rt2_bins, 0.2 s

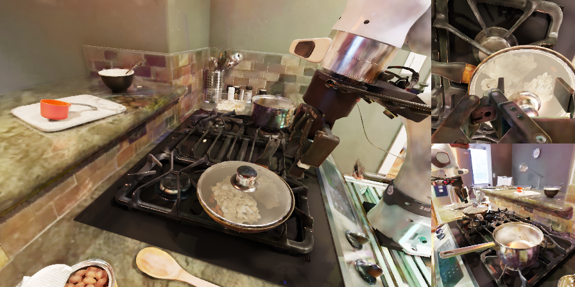R 358 220 176, 20 -1 -98, -17 99 -4, 60. Camera 410 584 387, 24 -85 -48, -95 -30 6

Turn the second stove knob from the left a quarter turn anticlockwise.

0 115 125 125 127 136 125 96
